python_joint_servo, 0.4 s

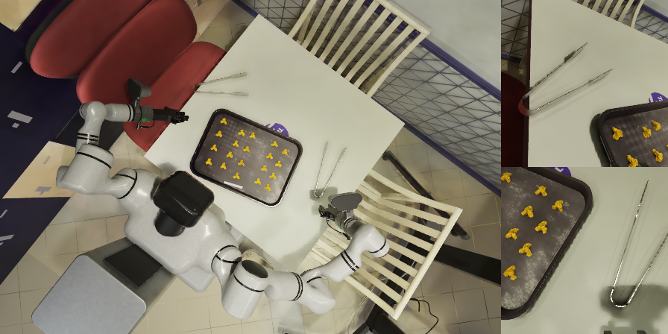R joints 15 86 -71 -77 -122 -101 127, 295 -377 129, 10 25 -96, 68 -72 -12, 28. L joints 24 -109 70 103 104 79 -153, 252 267 126, 51 -48 -71, -15 -86 48, 22. Camera 177 -100 1261, 6 4 -100, 60 -80 1
right.servo_j([0.263, 1.505, -1.238, -1.338, -2.128, -1.771, 2.216])
right.gripper.move(0.028)
left.servo_j([0.427, -1.904, 1.225, 1.790, 1.815, 1.386, -2.668])
left.gripper.move(0.022)

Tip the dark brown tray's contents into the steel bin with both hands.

right.servo_j([0.436, 1.462, -1.415, -1.108, -2.200, -1.859, 2.115])
right.gripper.move(0.027)
left.servo_j([0.488, -1.882, 1.246, 1.706, 1.732, 1.500, -2.700])
